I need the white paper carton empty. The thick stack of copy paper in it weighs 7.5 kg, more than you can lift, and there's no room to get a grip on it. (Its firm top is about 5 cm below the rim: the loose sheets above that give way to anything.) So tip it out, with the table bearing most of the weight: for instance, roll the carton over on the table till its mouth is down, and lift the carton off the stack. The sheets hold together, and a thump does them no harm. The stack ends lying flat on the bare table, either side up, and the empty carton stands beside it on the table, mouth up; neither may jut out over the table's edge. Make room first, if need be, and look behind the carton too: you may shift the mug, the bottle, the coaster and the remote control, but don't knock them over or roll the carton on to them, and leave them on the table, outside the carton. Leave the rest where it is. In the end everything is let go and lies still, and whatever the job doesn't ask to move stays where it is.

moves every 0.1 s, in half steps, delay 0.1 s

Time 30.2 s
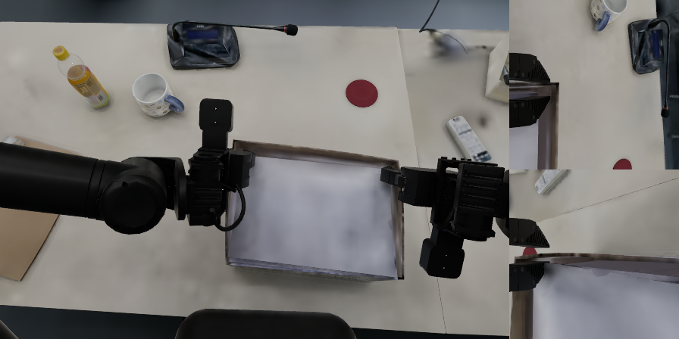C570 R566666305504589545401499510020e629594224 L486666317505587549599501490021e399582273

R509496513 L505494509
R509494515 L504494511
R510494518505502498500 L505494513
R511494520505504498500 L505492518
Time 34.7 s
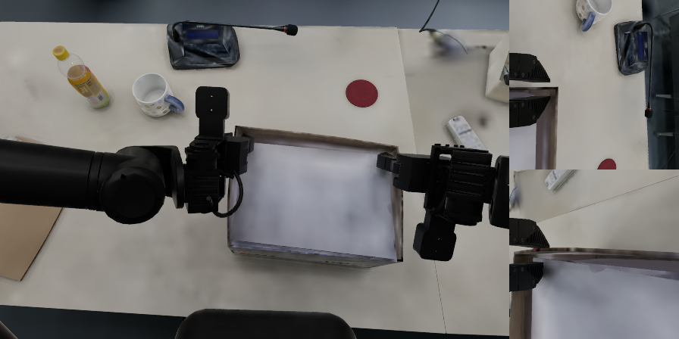C570 R566666313504587549400499509020e626585229 L485664325506583556599499490021e399582273

R511488534509504500500 L496494529505496498500e498512504
R514486533509504500500 L495494526505496498500e497512503
R512486532507504499500 L496494524505494498500
R514486533507504499500 L495492526504494500500
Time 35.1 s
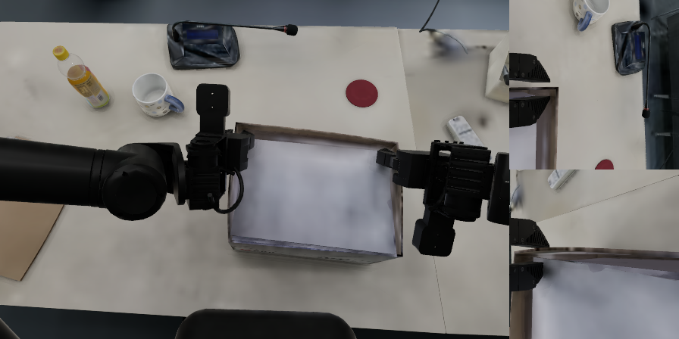C570 R566666316504587550400499509020e626584230 L485664327506582557600499490021e399584273

R513486534509504500500 L494492528504496500500
R513486534509504500500 L494492528505496498500
R513486534508504497500 L495494526505496498500
R513486534508504497500 L495494526505496498500
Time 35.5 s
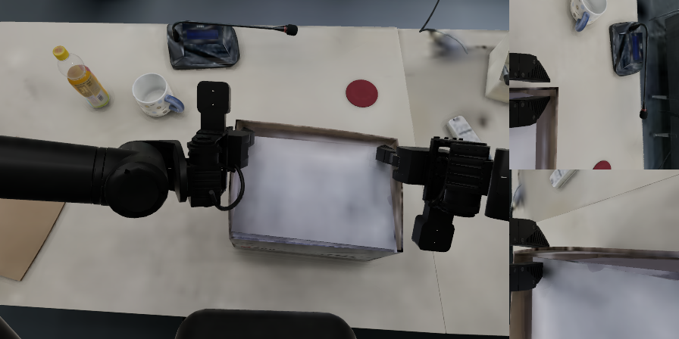C570 R566666318503586551400499508020e625583231 L485664329506582558600500490021e399584274

R514486533509504500500 L495494526505496498500
R512486532509504500500 L495494526504496500500
R513486534507504499500 L495494526504494500500
R513484534507504499500 L495494526505494498500
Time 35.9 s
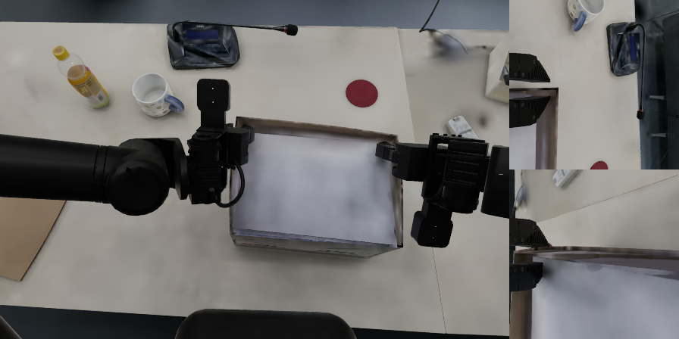C570 R566666320503585552400499508020e625582232 L485664331506581559600500491021e399584274

R514484533509504500500 L495494526505496498500
R512484532509504500500 L495494526
R511484534507504499500 L495494526
R512486532508504497500 L494494524
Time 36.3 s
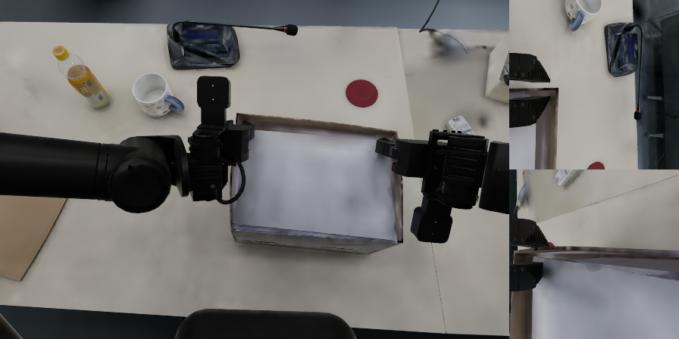C570 R566666322503585553400499508020e624581233 L485664333506580560600499491021e400584274

R512486527507504499500 L495496520
R510488522507502499500 L495498515
R510490518 L497500512
R507494514504502500500 L497502507500498500500
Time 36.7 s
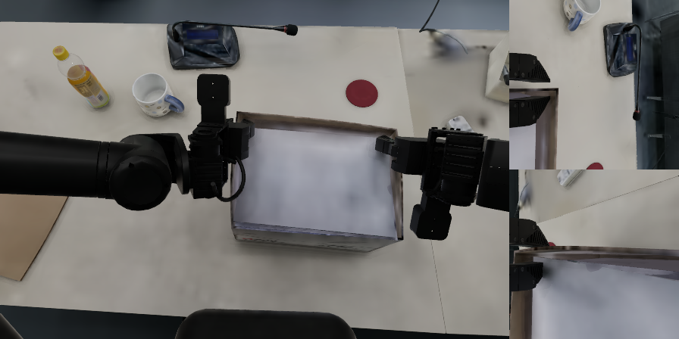C570 R566666323504585553400500507020e623580234 L485664334506580560600499491021e400584274

R507492514 L497502507
R507492514 L497500507
R507492514 L497500507
R507492514 L497500507
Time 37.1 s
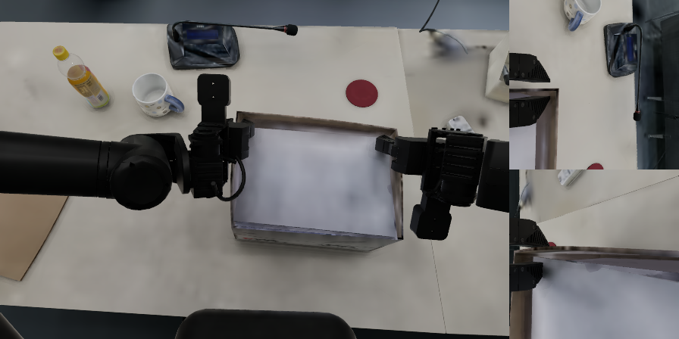C570 R566666323503584554400500507020e624580234 L485664334505580560600499492021e400584275

R507492514 L497500507
R507492514 L497500507
R507492514 L497500507
R507492514 L497500507
R508492512 L497498507
R508492512 L497498507
R507492514 L497500507
R507492514 L497500507
R508492512 L497498507
R510490516 L500498509
R516488518504504500500 L501496512503498499500
R516486518505504498500 L501494513
R515484520505504498500 L500492515504496500500
R514484522507504499500 L500492515
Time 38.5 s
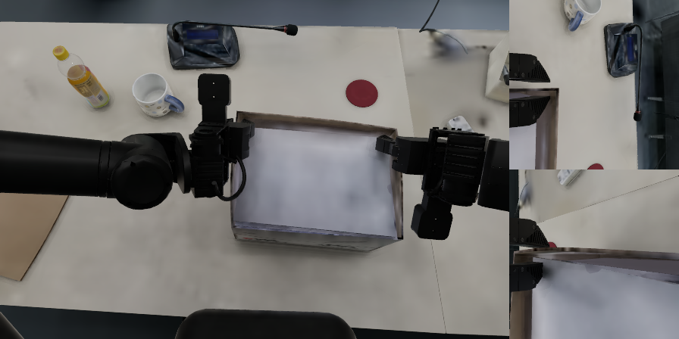C570 R566666323503584554400499507021e624580234 L485664334505580560600500492020e401584275

R515484524507504499500 L499492517
R514484526507504499500 L500492520
R514484528507504499500 L499492522
R515484531508504497500 L499492522505498498500
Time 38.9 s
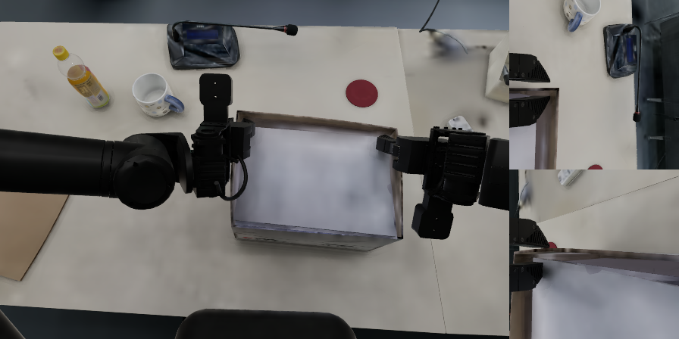C570 R567666323503584554400499507021e624580234 L486664334504580560600500492020e401584275

R514484533508504497500 L498492523505498498500
R513484534509504500500 L498492523505496498500
R513484534509504500500 L497492525505496498500
R513484534509504500500 L497494525505496498500
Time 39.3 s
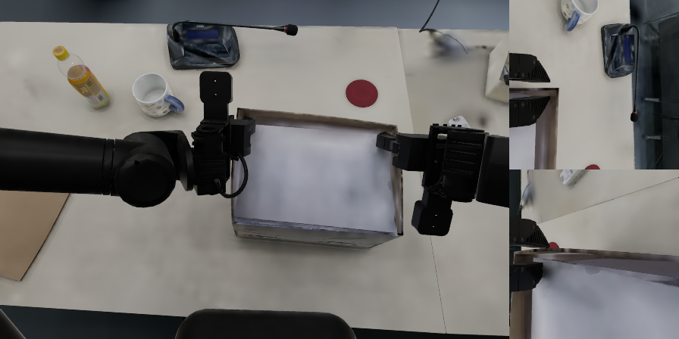C570 R567666325503584554400499507021e623579235 L486664336505579561600500492020e402584275

R515484535509504500500 L497494525505496498500
R513484534509504500500 L497494525
R513484534508504497500 L497494525
R513484534508504497500 L496494524
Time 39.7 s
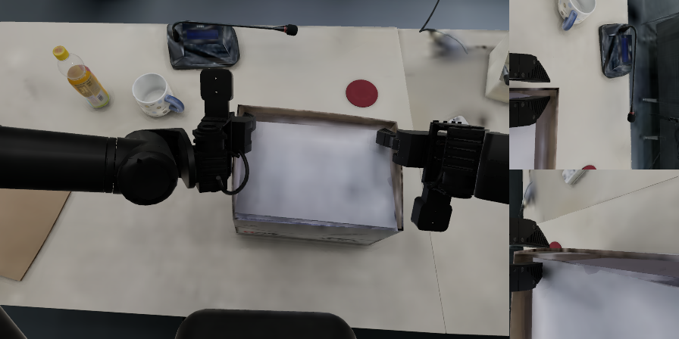C570 R567666327503583555400499507021e623579236 L486664338505578562600500493020e402584276

R513482534509504500500 L496494524505498498500
R513484534509504500500 L496494523505496498500
R513484534509504500500 L496496524505496498500
R513482534509504500500 L496496524
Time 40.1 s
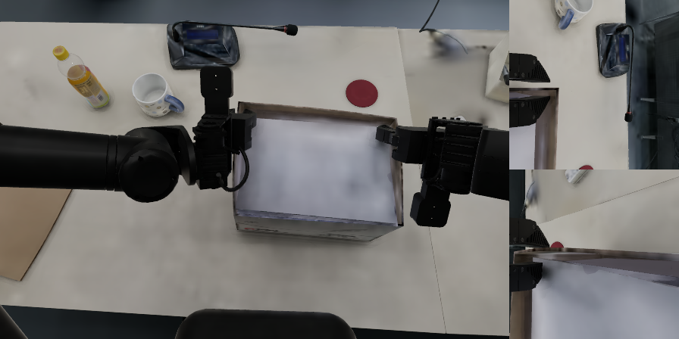C570 R567666329503583556400499506021e622578237 L486664340505578563600499493020e402585276

R513482534510504498500 L496496524
R500500500500500500500 L500500500500500500500
R500500500 L500500500
R501498492
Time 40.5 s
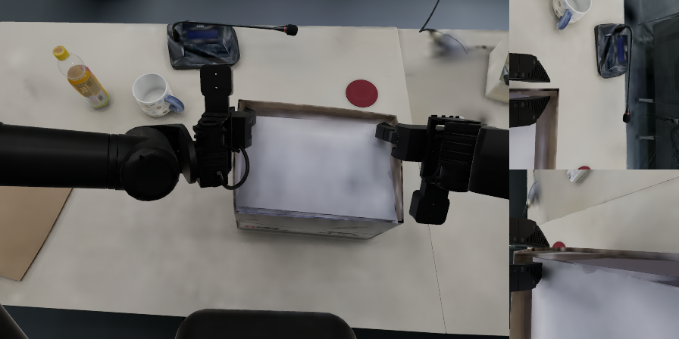C570 R567666331503582557400499506021e621578238 L486664341505577563600500493020e403585276

R501498494 L500498504
Re502502496
hold
hold
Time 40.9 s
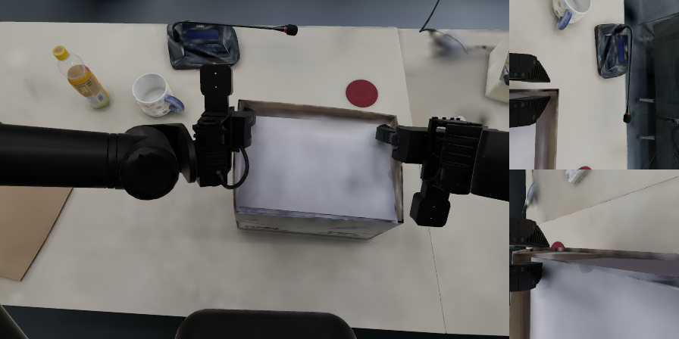C570 R567666329503582557400499506021e623580236 L486664341505577563600500493020e402585276

R501498478510500498500 L500500476503500499500
R500498456517502497500 L498502451504502500500
R489502436517502501500 L495510429504502500500
R486496439519500502500 L494510425504502500500
R482494461514500504500 L497512448
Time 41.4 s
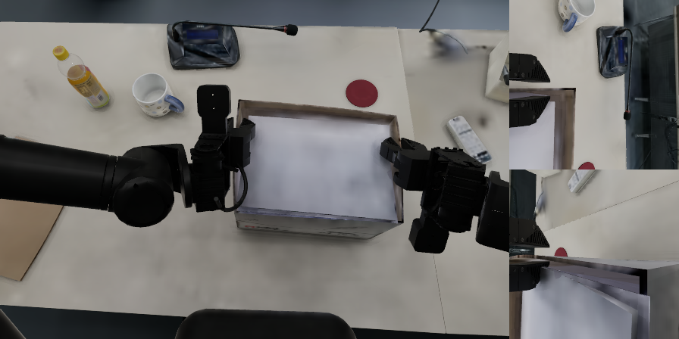C570 R569666320507576565400503508021e629597226 L486663332505574567600499493020e400586275

R486490478513502506500 L498510466e492512499
R496494461515502500500 L495506454502500501500
R495500438520502500500 L496508430503502499500
R496502456512502503500 L496512450
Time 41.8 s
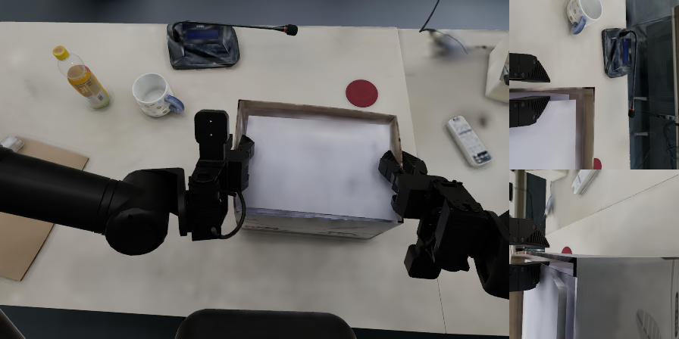C570 R567665312507568573400502508021e627628214 L485664322506573568600500492020e399588275

R503504475 L502510472
R511500485504502500500 L506504481502500501500
R511500490 L512502483e523484508
R512500497503502499500 L510504492e520478505
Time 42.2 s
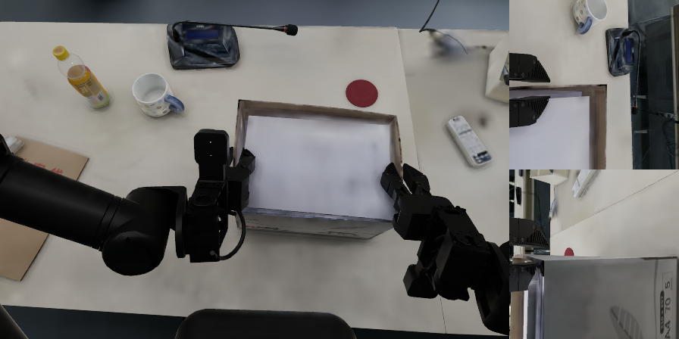C570 R568665307507564576400501509021e622638204 L486665316507572569600500491020e400589276

R514498504 L506496501501502498500
R515498505501504498500 L504496500
R517498506501506498500 L502498501e509482500
R518498508501506498500e494510504 L503498499e513478499
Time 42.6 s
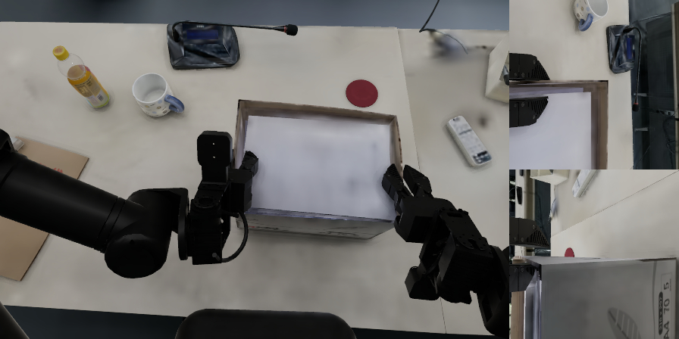C570 R568665307507564577400500509021e621640202 L488664316508572568600499490020e402586277

R520498509502506496500e494512504 L503498499
R522498510502506496500 L503498499503502499500
R524498511 L506500501
R526498512 L508500501e516486503
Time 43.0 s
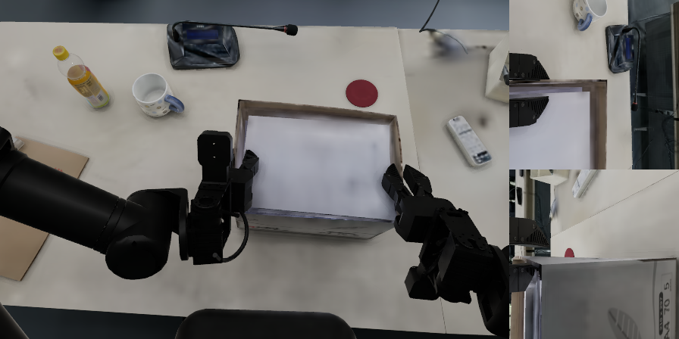C570 R568665307507564577400500509022e621641202 L488664316508572569599499490020e404584277

R529498513 L511500500e522482505
R533496515 L514498502
R537496515502506496500 L519498502500500500500
R542496519502506496500 L523498502
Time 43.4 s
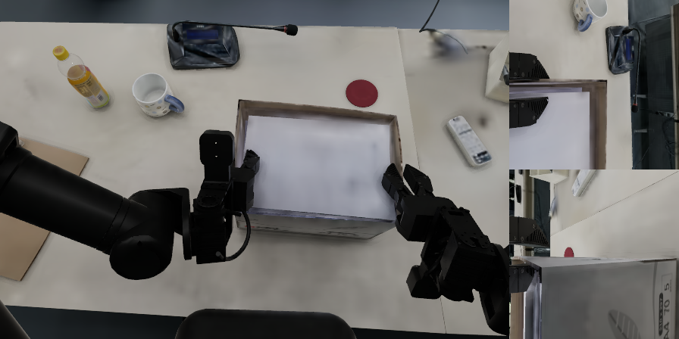C570 R568665307506564576400500507023e621641202 L488664317506572569600500492021e407582277

R548496520502508496507 L528496502
R550496520502508496500e496508500 L530496502
R548496520502508495500e496510500 L530496502e530486507
R500500500500500500500 L500500500500500500500
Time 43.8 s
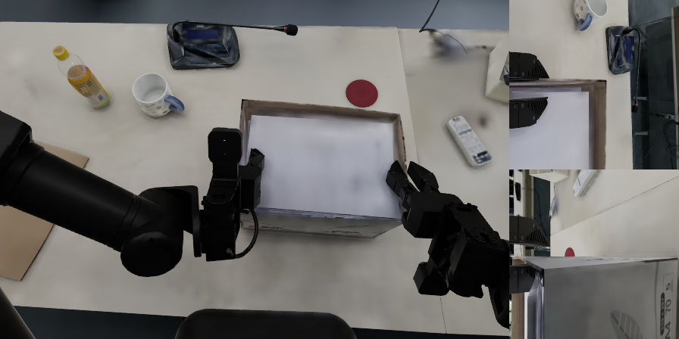C570 R570665309504564576400499506024e621641202 L490665318505572569600501493022e410582279

R500500500 L500500500500500500500
hold
R505500502
R505500502
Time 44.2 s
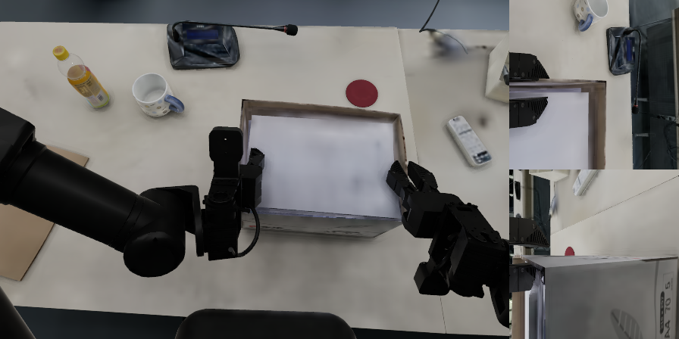C570 R570665309504564576400499506022e620642202 L490665318504573568600501494021e412580279

R505500502
R509500500502504496500 L503500493501504498500
R510502498501506494500 L505502485499506497500
R513502499500506496500 L508500486499506497500
R514502502500504496500 L512496492
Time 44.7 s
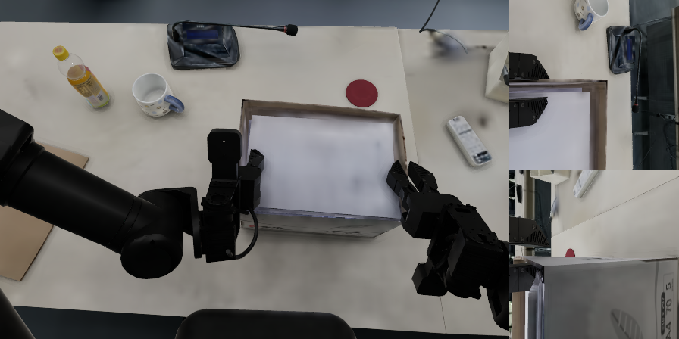C570 R570665308506564577400500507022e620642202 L490665317505573569600500493021e411580278

R516502503500506496500 L514494493501506498500e512486499
R520502505500506496500 L519494493502506496500e512484497
R520500505500504496500 L519494493502506496500
R522500505500504496500 L519492493502506496500
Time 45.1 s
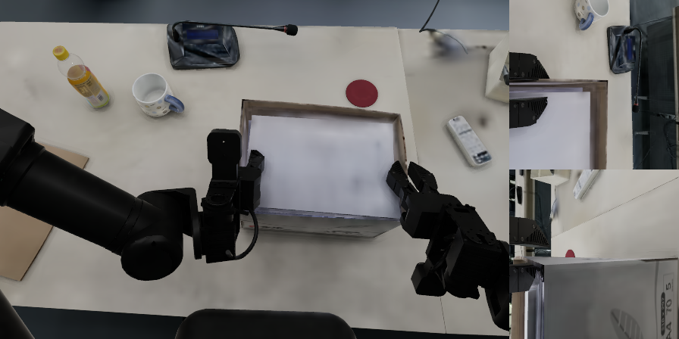C570 R571665308506564577400500508022e620642202 L490665317505573568600500493022e412578278

R522500505500506496500e495510502 L520492494502508496500
R524500506502506496500e493510501 L520492494502508496500
R525500509502506496500 L522492495502506496500
R526500510502506496500 L524492495502506496500e517490501
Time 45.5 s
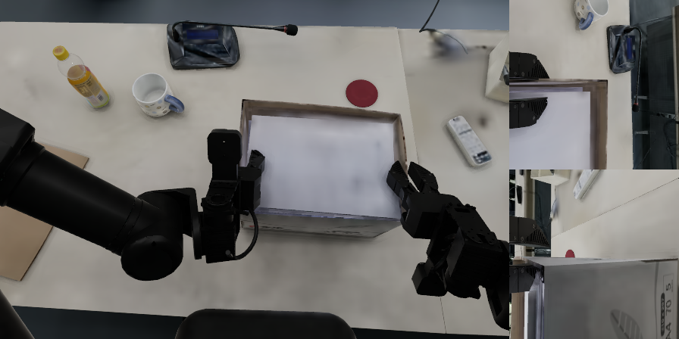C570 R571665308506564577400500508023e620643202 L490665317505573569600500493022e413578278

R531500510500506496500 L528492495502506496500e521488503
R534500511500506496500 L532492497502506496500
R538500513502506496500 L536492499502508495500
R538500513502506496500 L536492499502506495500
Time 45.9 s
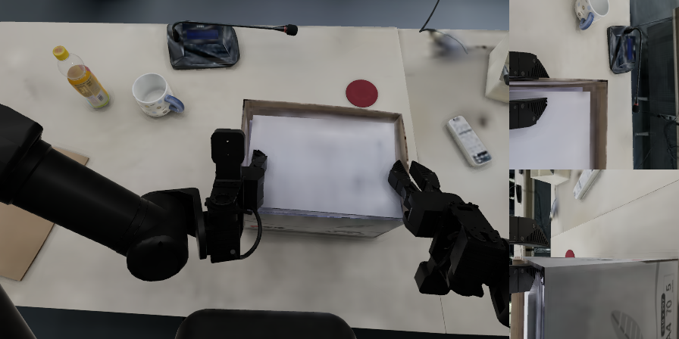C570 R572665309506564576400500507023e620643202 L491665317504573568600500493023e415577279

R538500513500506496500 L536492499502506496500
R540500514500506496500 L536492499502506496507
R538500513502506496500e496506498 L534492498502506495500
R536500512502506496500e495508498 L533492500502506495500
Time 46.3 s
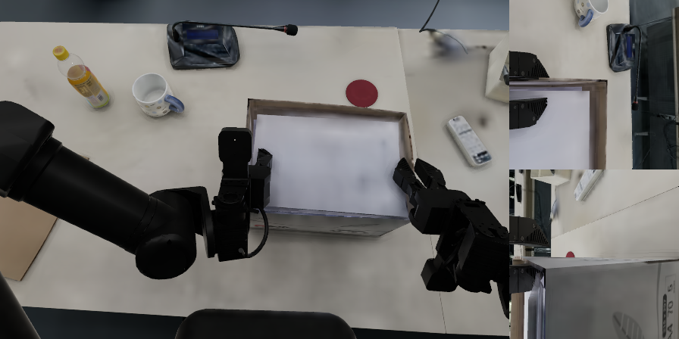C570 R574665310505564576400500506023e620643202 L494665318504573569600500494023e418577280

R538500513502506496500 L533492500502506496500
R538498513500506496500 L536492499502506496500e521492503
R540498514501506494500 L536492499502506495500
R540498514502506495500 L535492500502506495500
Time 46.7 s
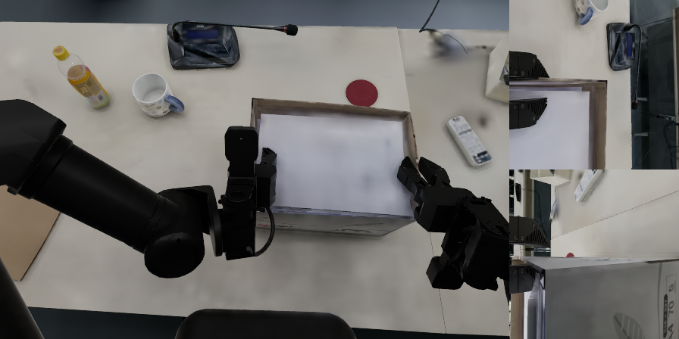C570 R576665311504564576400500506024e619644202 L496665318503573569600500495023e421577281

R538498513502506496500 L535490500502506496500
R540498514502506496500 L535490500502506496500
R538498513502506496500 L535490500502506495500
R540498514502506496500 L535490500502506495500
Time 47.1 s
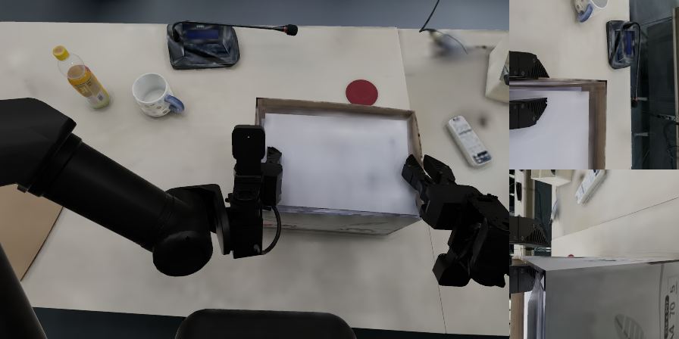C570 R578665312504564577400500505024e619644201 L498665319503573568600500495023e423577281

R538496513502506496500 L533490500502506495500
R540496514502506495500 L535490500502506495500
R540496514502506495500 L535492500502504495500
R540498514502508496500 L535490500502504496500
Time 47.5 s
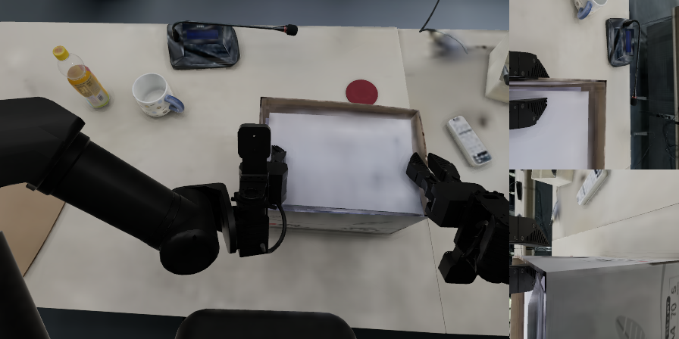C570 R581665313503564577400500504024e619644201 L501665319503573569600500495023e425577282

R540498514502508496500 L535490500502506496500
R541498512500506496500 L535490500502506495500
R541496512501506494500 L535490500502506495500
R540496514502506495500 L535490500502506495500
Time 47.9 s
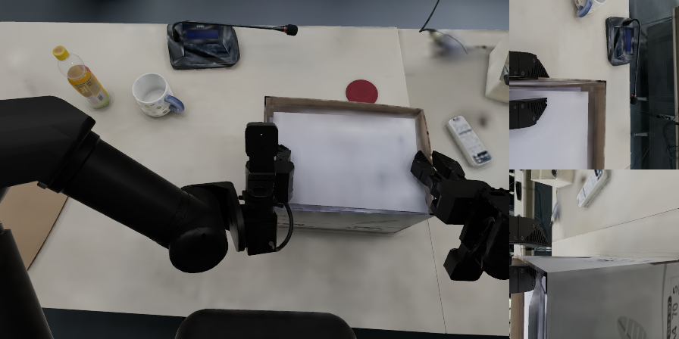C570 R583665314503564576400500504024e619643202 L503665320503573569600500496023e428578282

R540496514502506496500 L533490500502504495500
R540496514502506496500 L535490500502504495500
R541496512502506495500 L535490500502504495500
R541496512502506495500 L533490500502504495500
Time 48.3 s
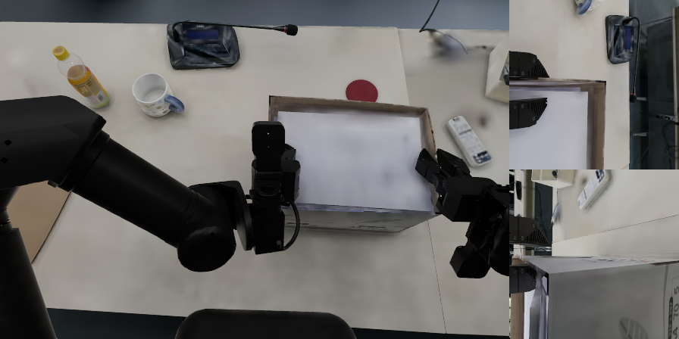C570 R586665315502564577400500503024e619643202 L505665320502573569600500497023e430579283

R540496514502506496500 L533490500501506494500
R540496514502506496500 L533490500500506496500
R541496512502508495500 L534490502502504495500
R541496512502508495500 L532490501502504495500
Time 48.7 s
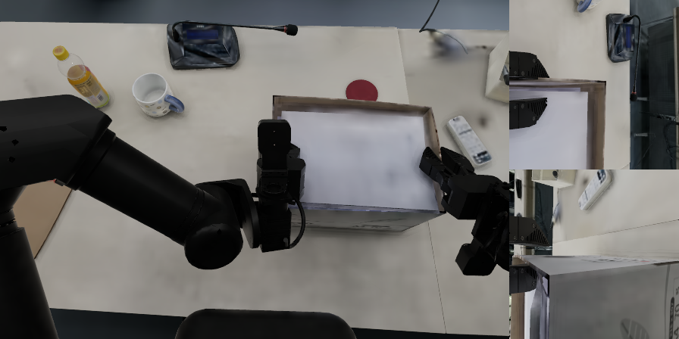C570 R588665316501564577400500502024e620643202 L507665321502573568600500497023e432579283

R533498510502506496500 L527490499502506495500
R529498509500506496500 L522492499502506496500
R524498506500506496500 L518494499
R520498505502504496500 L514496498502502496500
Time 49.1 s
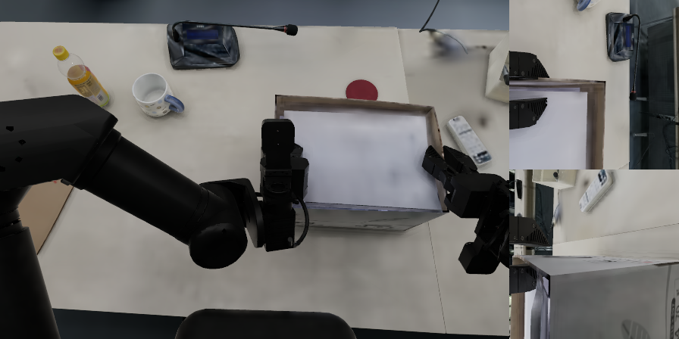C570 R589665317501564577400500502024e620643202 L509665321502573568600500497023e433579284

R520498505 L514496498
R522498505502506496500 L516496498
R522498505500506496500 L516494498
R522498505500506496500 L516494498
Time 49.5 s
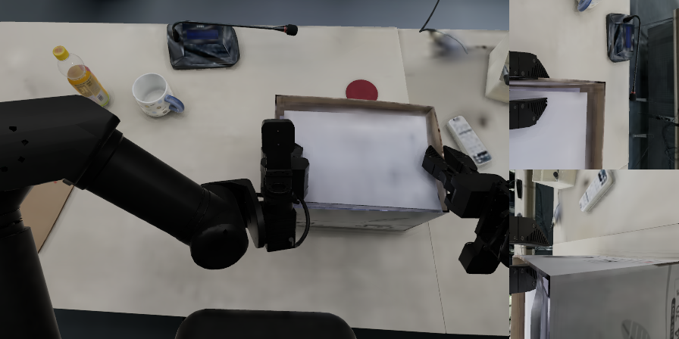C570 R589665317501564577400500502024e620643202 L509665321501573569600500498023e434580284

R522498505502504496500 L516496498
R522498505502506496500 L514496498
R522498505502506496500 L514494498
R522498505502506496500 L516494498
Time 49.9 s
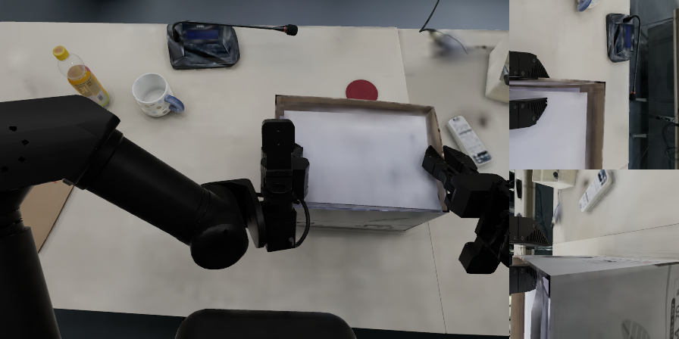C570 R589665317501564577400500502024e620643202 L509665321501573569600500498023e434580284

R522498505502506496500 L516496498
R522498505502506496500 L514496498
R520498505502504496500 L514494498
R520498505502504496500 L516494498
R522498505500506496500 L516496498
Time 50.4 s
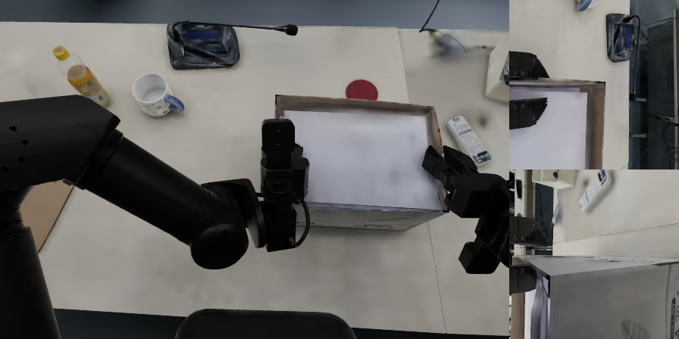C570 R589665317501564577400499502024e620643202 L509665321501573569600500498023e434580284

R524496506500506496500 L518494499502506496500
R528496506502506496500 L521492498502506496500
R530496507502508495500 L522490499502506496500
R532496508502508495500 L525490498502506495500
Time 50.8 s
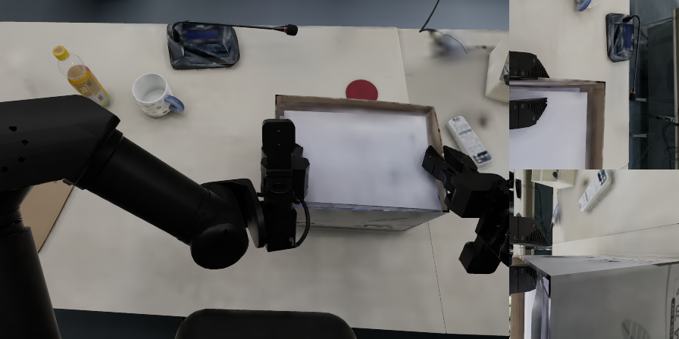C570 R589665317501565576400499502024e620643202 L509665321501573569600500498023e434579284

R532496508502508495500 L525490498502506495500
R531496510502508495500 L525490498502506495500
R533496510502506495500 L526490501502506495500
R534496511502506495500 L529490500502506495500
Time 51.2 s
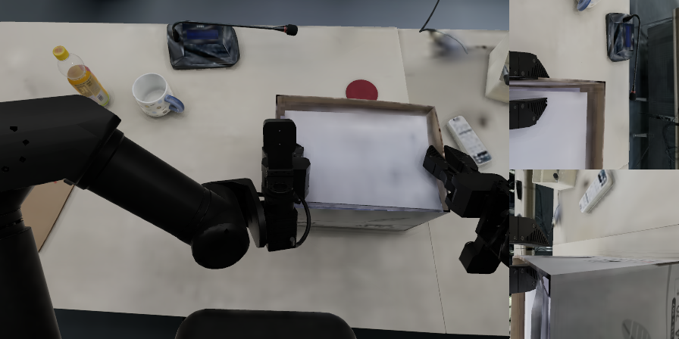C570 R589665317501564577400500502024e620643202 L509665321501573569600500498023e434580284

R536496512502508496500 L530490501502506495500
R538496513502506496500 L530490501502504495500
R538496513502506496500 L532490501502504495500
R540496514501506494500 L534490502502504495500
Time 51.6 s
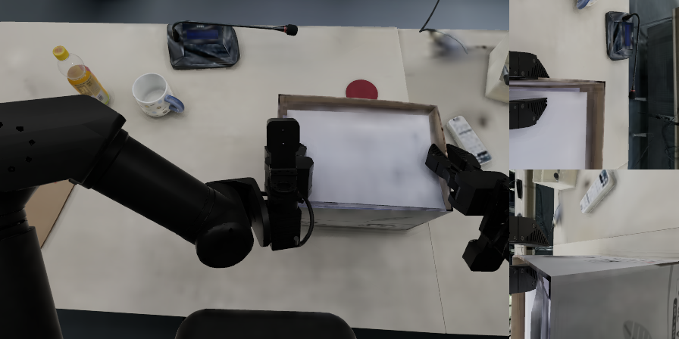C570 R591665318501564577400499501024e620643203 L511665322501573569600500498023e435580284

R542494514501506494500 L534488502502504495500
R540494514502506495500 L533488500502504495500e506510505
R540494514502506495500 L532488501502504495500e506512505
R542494514502506496500 L534490502501504494500
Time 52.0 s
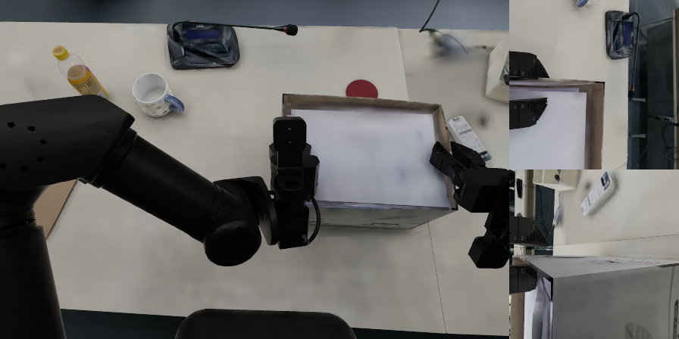C570 R593665319501564576400500500024e620642203 L512665322500572569600500499023e437581285

R542494514502506496500 L534490502502504495500
R542494514502506495500 L534490502502504495500
R542494514502506495500e508484497 L533490500502504496500
R542494514502506495500e511482496 L532490501502504496500
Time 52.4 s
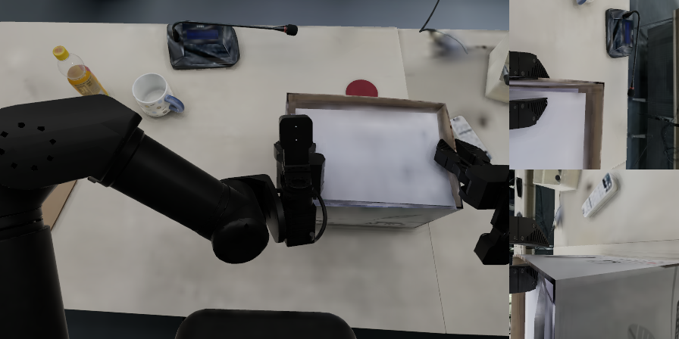C570 R595665321499564577400500499024e621642204 L515665323500573569600500500023e439582285

R542496514502506495500 L532490501502504495500
R542496514502506495500 L532490501502504495500
R543496513502506496500 L532490501502504495500
R543496513500506496500 L532490501502504495500
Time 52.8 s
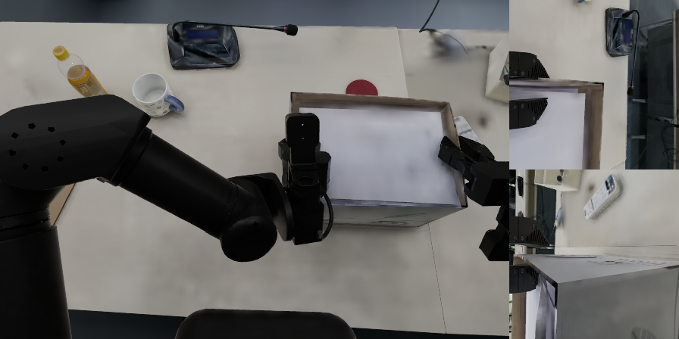C570 R597665322498564577400499498024e622639204 L517665324499573569600500501023e441583285

R543494513501508494500 L533490500502504495500
R542494514502506495500 L533490500500504496500
R540496514502506495500 L530490501
R542496514502506495500e508482497 L532490501502504495500
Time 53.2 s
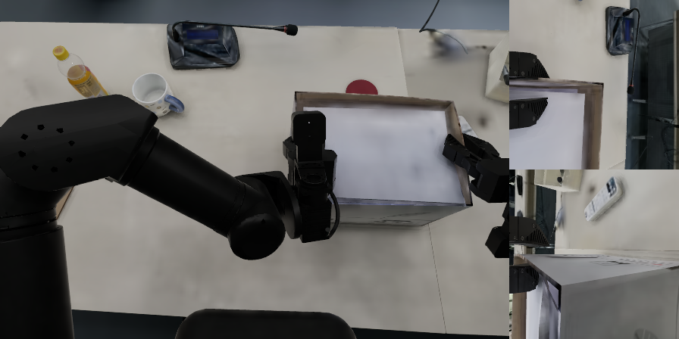C570 R600665323498564577400499498024e622638205 L519665324499573568600500502023e443583285

R542496514502506495500e510480498 L532490501502504495500
R543496513501506494500 L532490501502504495500
R543496513501506494500 L532490501502504495500
R543496513502506495500 L533490500502504496500
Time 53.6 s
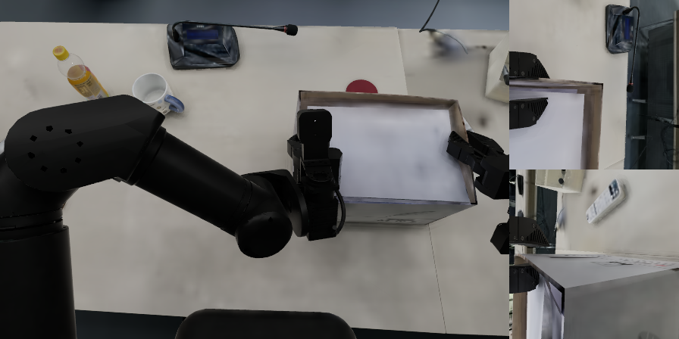C570 R602665325497564577400500497024e624636205 L522665325498573569600500502023e445584285

R543496513502506496500 L533490500
R543496513502506496500 L531490499502504495500e510512502
R543496513501506494500 L533492500502504495500e509514504
R549496513501508492500 L535492500501504494500
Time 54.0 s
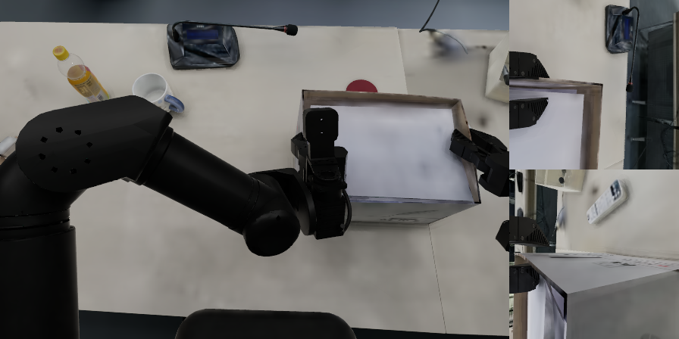C570 R603665326495564576400499495024e624635205 L523665326497573569600501504024e447585285

R552496515503508493500 L539490502502506495500
R546496514502508495500 L535490500502504495500
R543496513500508496500 L531492499502504495500
R543498513501506494500 L531492499502504496500
